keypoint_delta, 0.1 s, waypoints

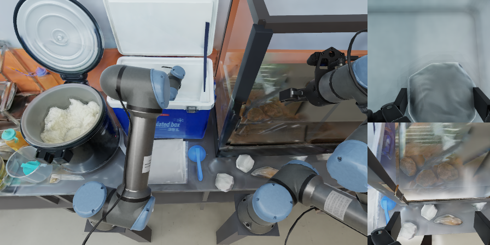R 351 549 436, -1 87 48, 100 3 -2, 88. L -164 1081 819, -44 90 0, 1 1 100, 80. Camera 1159, 0 84 54, 100 1 0

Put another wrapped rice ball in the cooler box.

L503407485512513485506493477
